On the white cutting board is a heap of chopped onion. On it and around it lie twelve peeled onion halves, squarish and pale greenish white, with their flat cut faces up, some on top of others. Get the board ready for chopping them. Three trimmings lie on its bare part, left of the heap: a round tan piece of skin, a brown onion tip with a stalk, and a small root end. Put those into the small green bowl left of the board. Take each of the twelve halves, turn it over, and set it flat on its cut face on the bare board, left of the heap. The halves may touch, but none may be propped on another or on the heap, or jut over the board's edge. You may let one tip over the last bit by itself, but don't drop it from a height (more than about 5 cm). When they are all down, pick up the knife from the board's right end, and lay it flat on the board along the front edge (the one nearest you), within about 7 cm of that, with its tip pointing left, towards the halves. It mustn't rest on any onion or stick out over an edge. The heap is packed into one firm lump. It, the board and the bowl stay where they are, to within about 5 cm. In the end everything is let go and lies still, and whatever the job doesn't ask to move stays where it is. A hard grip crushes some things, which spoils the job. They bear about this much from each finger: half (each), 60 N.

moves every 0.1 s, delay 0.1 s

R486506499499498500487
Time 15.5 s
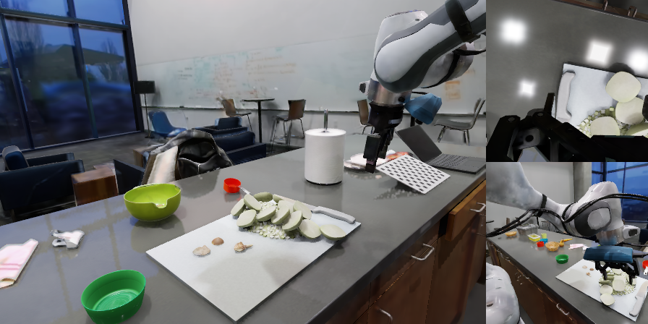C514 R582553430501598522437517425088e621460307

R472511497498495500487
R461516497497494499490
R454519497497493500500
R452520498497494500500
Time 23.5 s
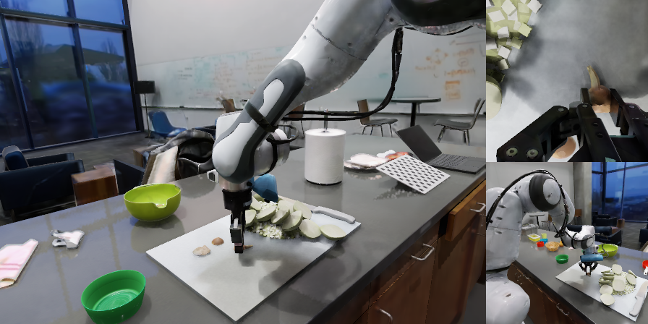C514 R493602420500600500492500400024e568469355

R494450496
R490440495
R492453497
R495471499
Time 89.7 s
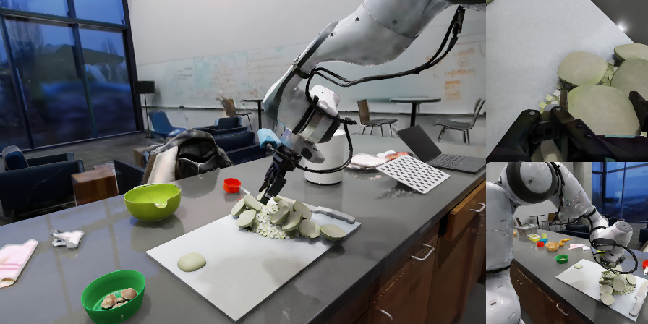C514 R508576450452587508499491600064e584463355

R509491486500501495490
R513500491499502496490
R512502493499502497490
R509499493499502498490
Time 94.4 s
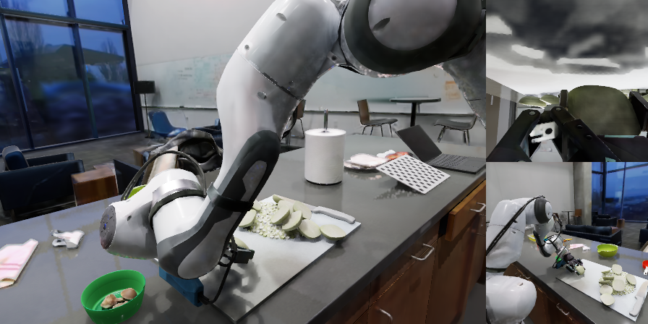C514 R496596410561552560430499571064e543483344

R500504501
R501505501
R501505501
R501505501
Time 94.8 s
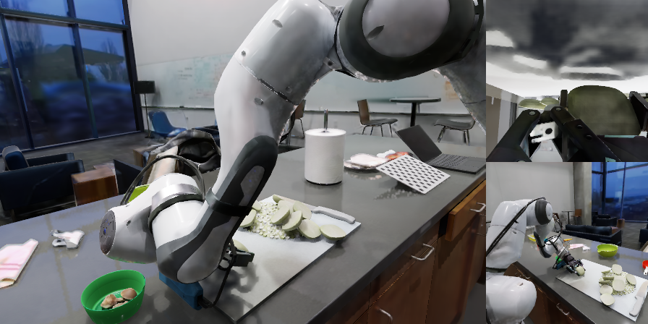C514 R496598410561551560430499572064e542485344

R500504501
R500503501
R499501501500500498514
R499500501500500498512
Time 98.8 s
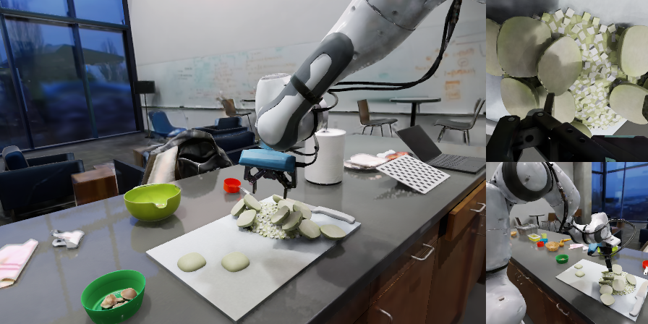C514 R518578453494597522405487529088e582462353

R512498531488491514500
R507501524489493511500
R510501531488492511500
R510502534486491513500
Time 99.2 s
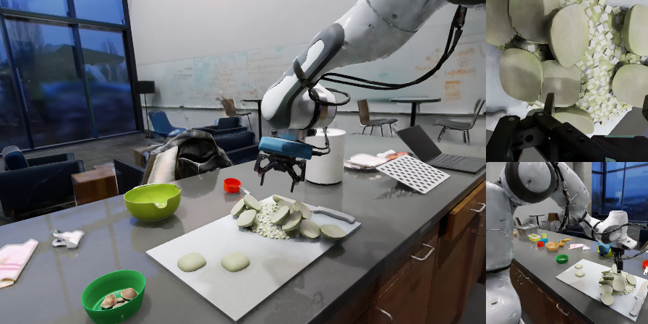C514 R523577461482598511404480521088e584464358

R505501527489493511500
R507501531489494511500
R506502529489494511500
R505501528488494511500
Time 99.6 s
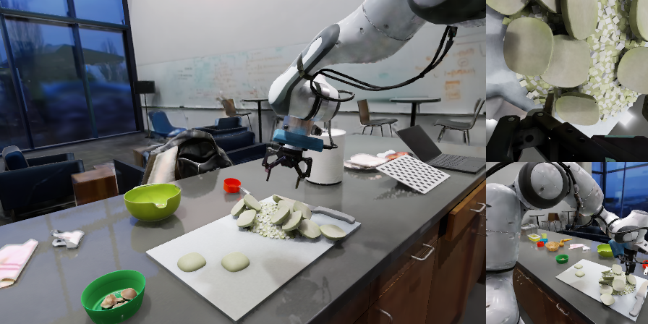C514 R526577468473596497405473515088e584468366

R503501524491496509500
R502501522492497508500
R500501519493498508500
R499500517493498507500
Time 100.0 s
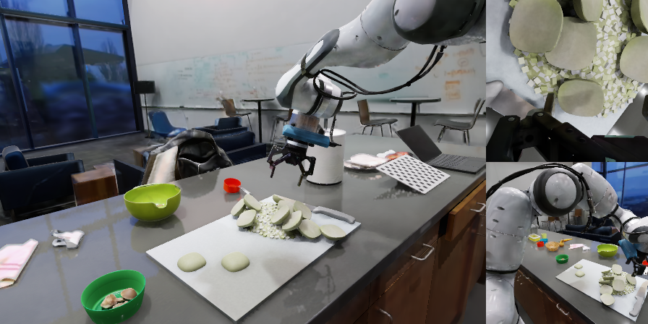C514 R529577474467594488406468511088e584473374

R500500516494499507500
R501500515495499506500
R501500514495500506500
R501500513495500506500
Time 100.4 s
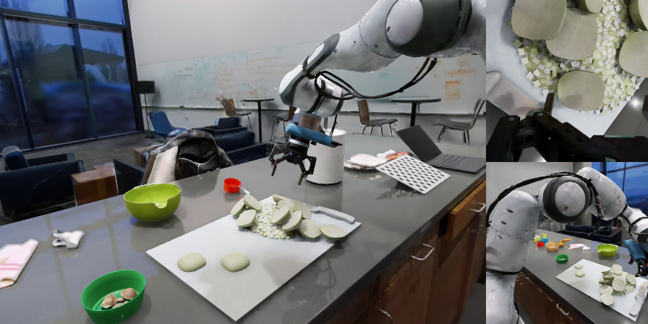C514 R530578477464592483407465509088e585477379

R501499513495500506500
R500499511496501505500
R499499508497501504500
R497500506497502503500
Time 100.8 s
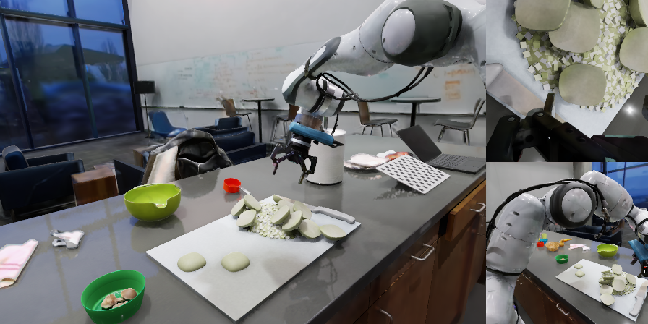C514 R531578479462590479407463508088e585480382

R496499504498503503500
R497499503498503502500
R498499502498503502500
R499499502498503502500
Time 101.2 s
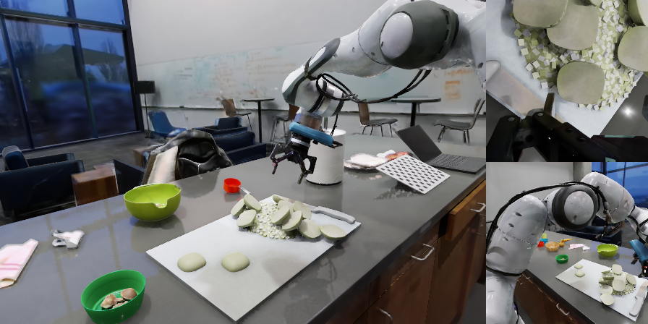C514 R531577480461590479408462508088e586481383

R500500502498503501500
hold
hold
R498500499
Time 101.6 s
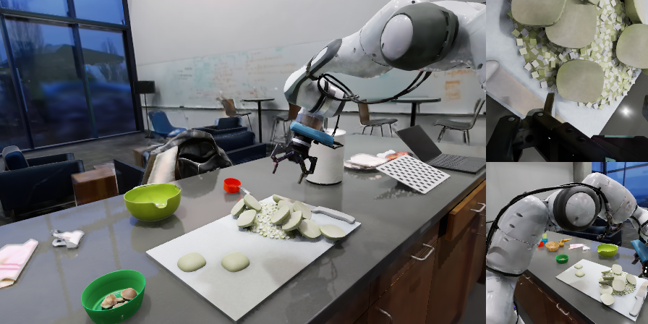C514 R531578481459589478409461510088e586481384

R498499499
hold
hold
hold
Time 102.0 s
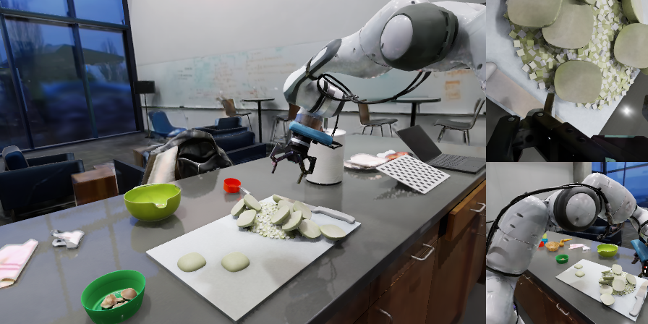C514 R530577481459589478409461511088e586481384

hold
R498501497499507496493
R494501495498514493493
R491501494498520489495
R491501493498522487500
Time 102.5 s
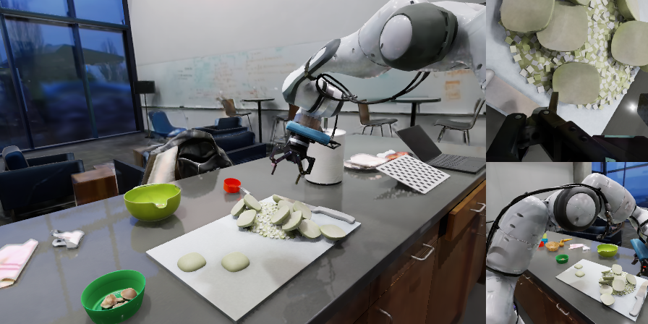C514 R528577480460589479409465522081e585481383

R493501490498523486500
R496499489498524485500
R498499489499524485500
R499498489499524485500
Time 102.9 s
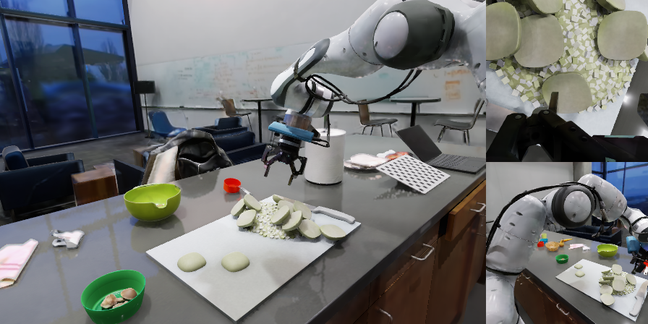C514 R523578479467593483414478545081e580480381

R499498488499524485500
R499498488499525486500
R499498489499525486500
R499498489499524486500
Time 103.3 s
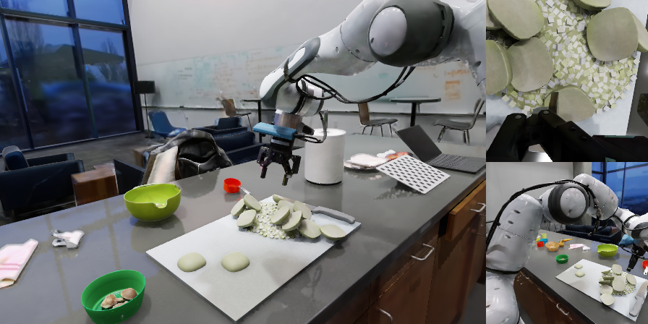C514 R520578476476596486426491566081e576479378

R498498490499524486500
R498498491499524486500
R497497491498524486500
R496497492498524486500
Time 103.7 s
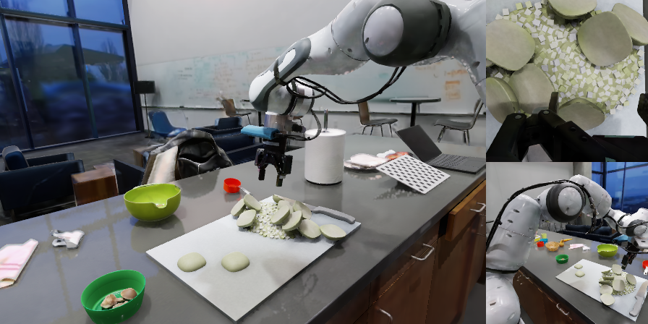C514 R517578473486598488444502583081e573479375

R496497493497524486500
R495499496497523486500
R495501497497523486500
R494503499497523485500
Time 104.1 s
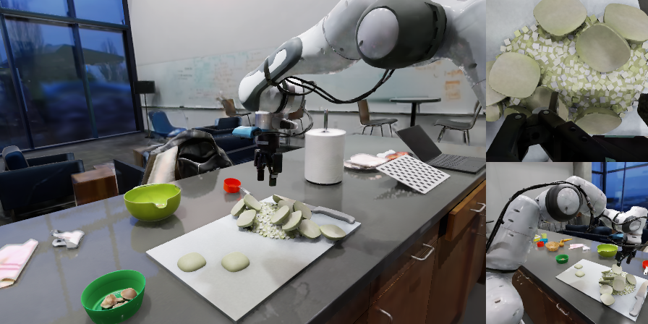C514 R514577470494599486468511594081e569480374

R494505499497523485500
R493506500497523485500
R493507501498523485500
R493508502498523485500
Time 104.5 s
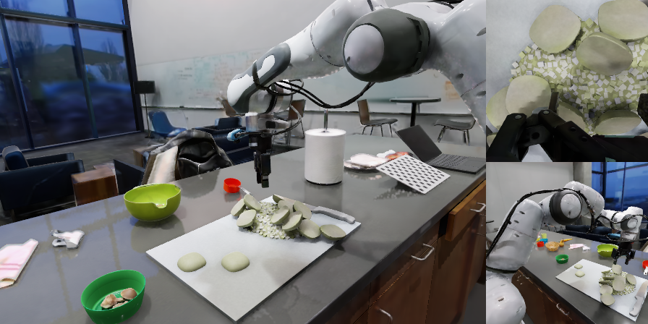C514 R511578467503598481494519598081e564485376

R494509503498523486500
R495510504498523486500
R495516504499518488500
R494521505499513491500
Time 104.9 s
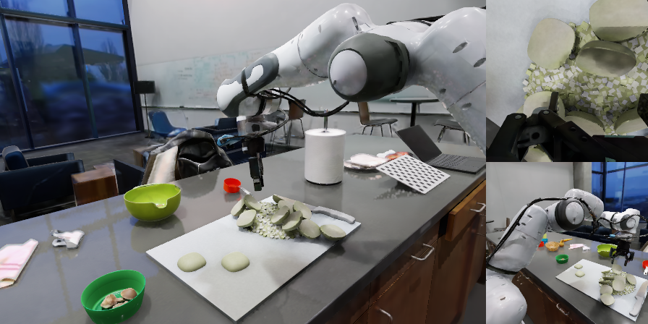C514 R509581466510597476520521596081e559492379

R492527503500507494500
R491530502500504496500
R491527501
R492522502
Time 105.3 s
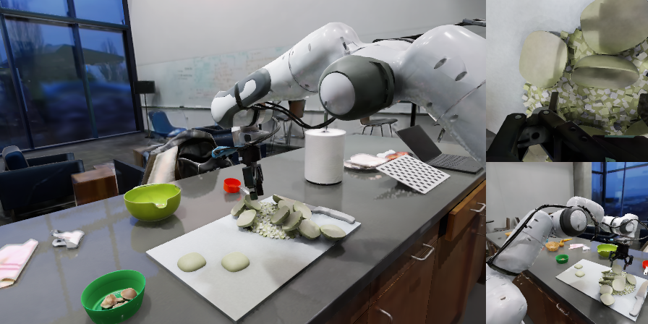C514 R507589465515595474527521594081e556498381

R492515504
R493510505
R494505505502500502500
R494503505502500503500
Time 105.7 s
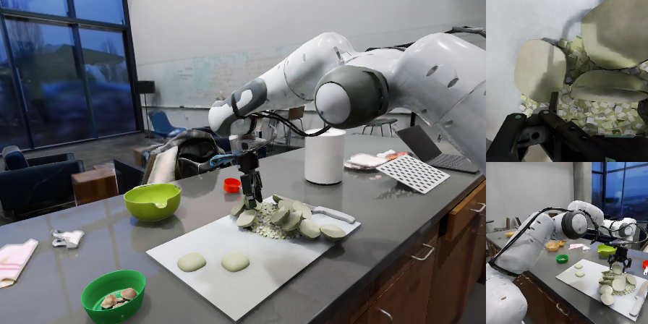C514 R507593465516595474528521594081e555500382

R495502505502499503500
R495502504502499502500
R496502504
R496502504
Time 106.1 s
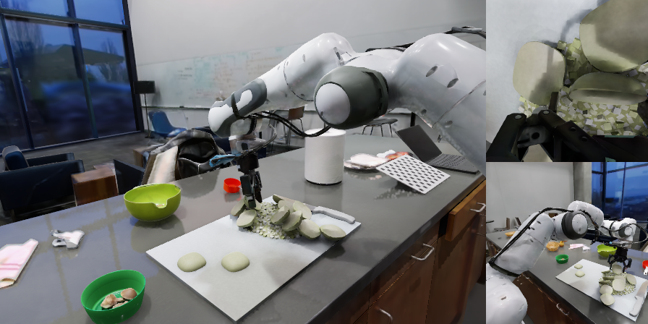C514 R506593465515595474528521594081e555500382

R496502503501499502466
R498502502501499501466
R500502501500499501469
R501501500500499500479
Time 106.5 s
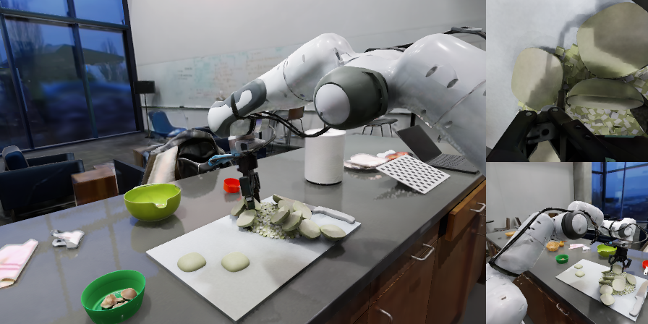C514 R505593466514596475528520594065e555501382

R501501500500499500483
R501501500500499500484
R501501500500499500484
hold
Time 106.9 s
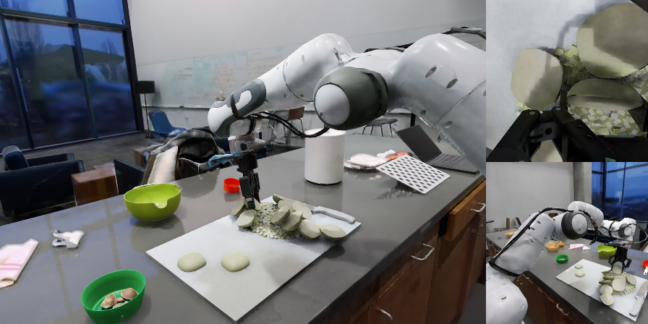C514 R505593466514596476527520594064e555501382

hold
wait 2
R504489501500500501490
R507477502500499502490
R506462499499497506490
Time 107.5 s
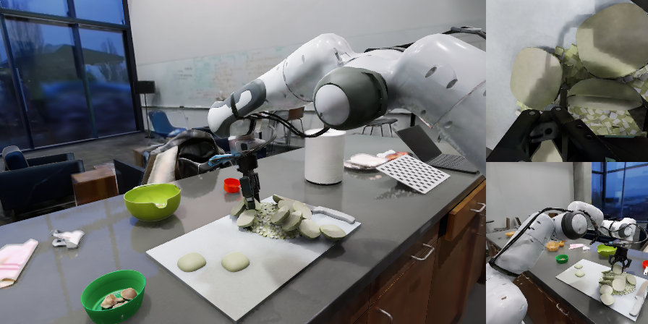C514 R506593467514596476526520594064e555500382

R502448495498495510490
R496437488497493515490
R494432482496491517490
R496447480496493513490
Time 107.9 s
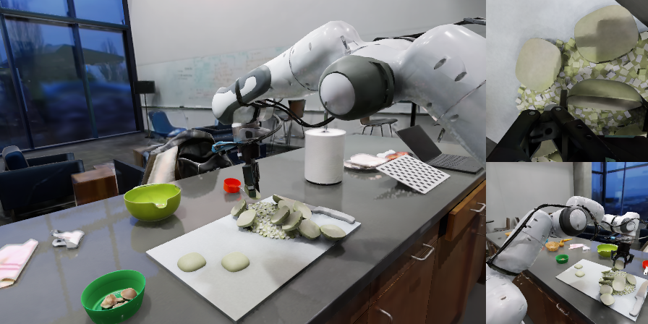C514 R505580469505597478518521596064e558495380

R499465480496496508490
R501482482496498504490
R501492484496499502490
R501495487496499501490
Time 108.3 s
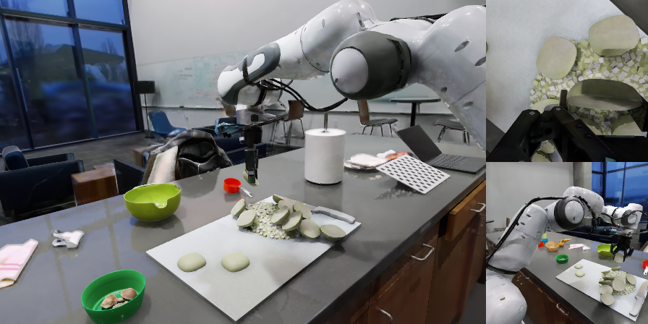C514 R504573466500597477513523596064e561489378

R500494489497500501490
R501491491
R502491494
R502493496
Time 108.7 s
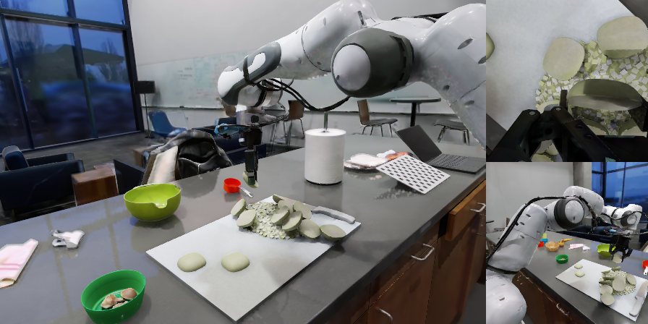C514 R504572464499597475512525596064e562488378

R502496498
hold
R501503501
R500504501
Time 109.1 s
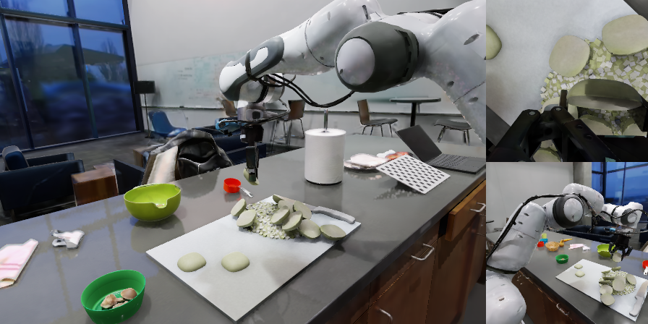C514 R504571463498596474512526596064e563487377

R500503502
R500502503
R499501503
R499501503
R499501503
R499501503
R496504489500497505490
R493506474500494510490
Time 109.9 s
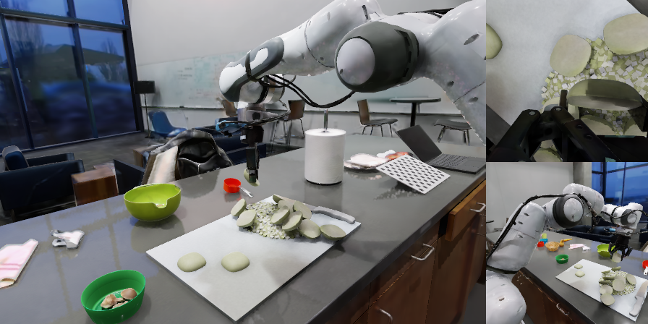C514 R504571463498596474512526596064e563486376

R492507465499492514490
R492505452498491517490
R493501445497490520490
R494499446497491520490
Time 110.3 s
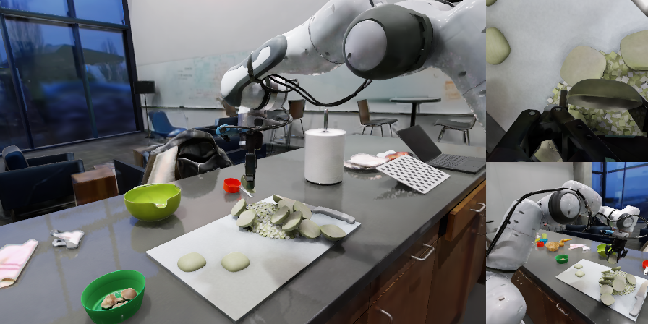C514 R501575454489595472502528596064e566480372

R495499444498490520490
R496499444498490521490
R496499447498491520490
R497499447498491520490
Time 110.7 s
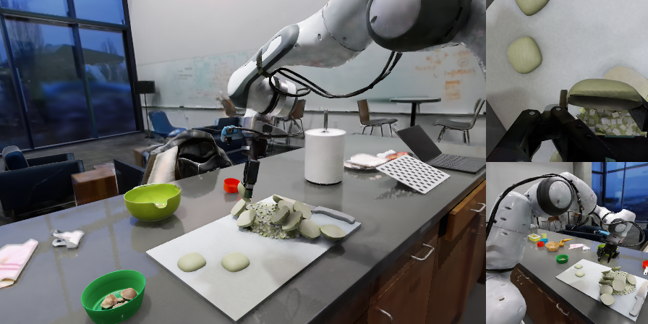C514 R498576440476591467487531594064e571473366

R497499448499491521490
R497499452499492520490
R497499452499492520490
R497499451500492521490
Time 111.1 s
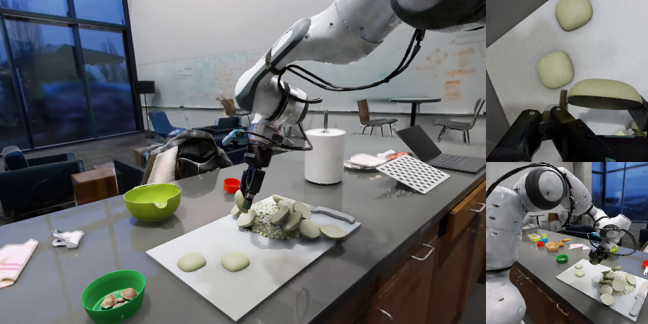C514 R495578426465585461473531591064e575468360

R497499455500493520490
R497499454500493520490
R497499454500493520490
R497499458500493519490
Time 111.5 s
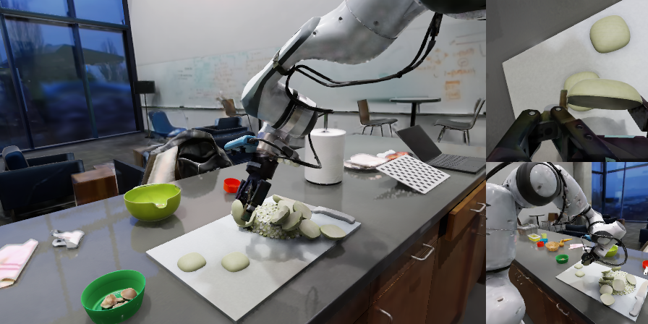C514 R493579412454576454460528587064e578465356

R497500457500493519490
R496501457500493520490
R496500460500494519490
R496502458500494520490
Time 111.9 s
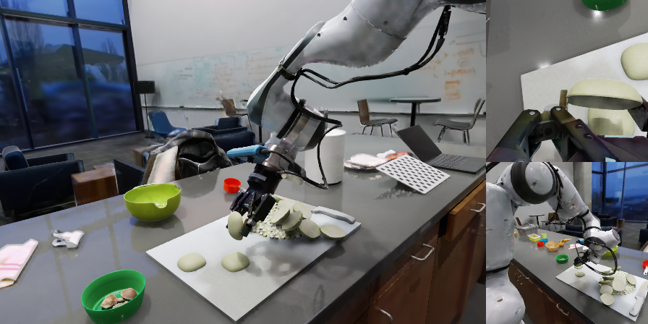C514 R490581399447567449448522583064e580464354

R496502457499493521490
R496501460499493520490
R496505461499493520490
R495510464499493520490
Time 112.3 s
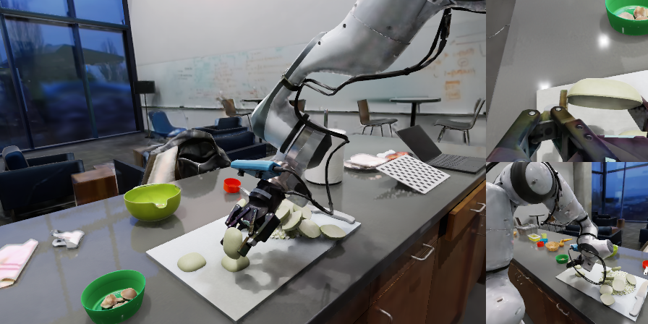C514 R489584385441556442438514577064e579464354

R495513468498494519490
R496519478498495516490
R497521487499497514490
R496521495499499512490
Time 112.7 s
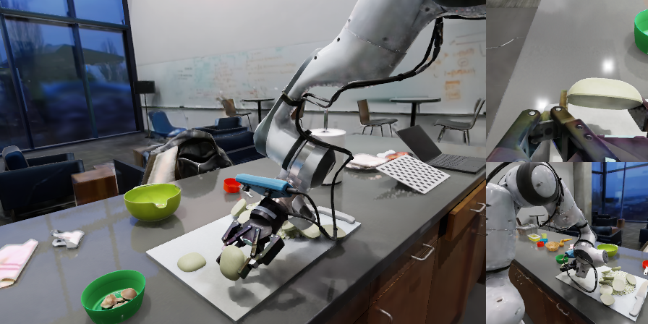C514 R488589375439547436430506572064e577466356

R496516499499500510490
R496513503499501507490
R496510506500501505490
R495507508500502505490
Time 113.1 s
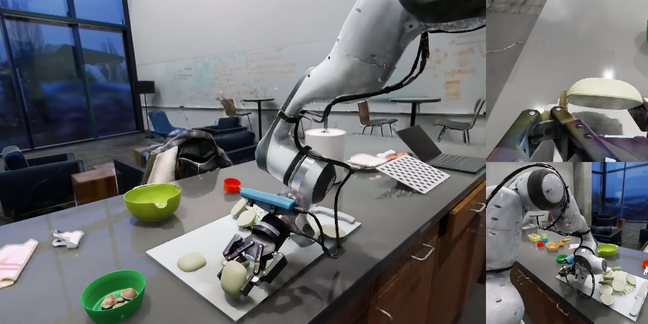C514 R489595373438543435429503570064e574468360

R494505508500502504490
R494505508500502504490
R495506508500502504490
R495506508500502504490
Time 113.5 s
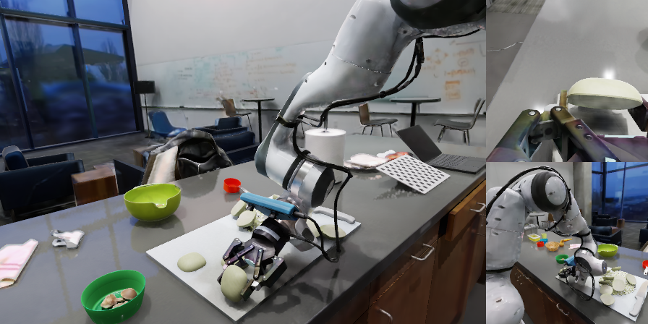C514 R488597373438543434428503570064e572470362

R495505508500503504490
R495504508500503504490
R496502508500503503490
R496502508500503503514
